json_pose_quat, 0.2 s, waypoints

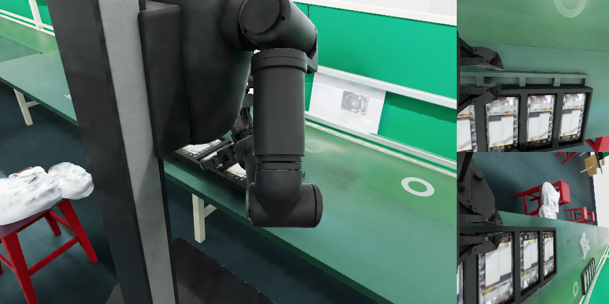R 131 81 60, -5 79 -61, 100 1 -7, 12. L 352 91 48, -22 -32 -92, -97 0 24, 25. Camera -519 -548 706, 64 53 -55, 64 -77 1
{"right": {"position": [0.131, 0.081, 0.060], "rotation": [0.333, -0.643, -0.627, -0.287], "gripper": 0.012}, "left": {"position": [0.352, 0.091, 0.048], "rotation": [0.198, 0.707, -0.679, 0.031], "gripper": 0.025}}

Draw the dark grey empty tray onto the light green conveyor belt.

{"right": {"gripper": 0.000}, "left": {"position": [0.351, 0.092, 0.028], "rotation": [0.191, 0.704, -0.683, 0.036], "gripper": 0.024}}
